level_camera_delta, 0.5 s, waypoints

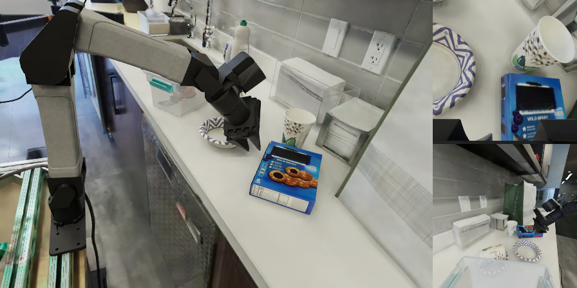R 124 390 569, 55 72 43, 83 -43 -35, 28. Camera 463, 5 56 83, 100 -9 0

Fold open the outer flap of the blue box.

R516504496506498522515
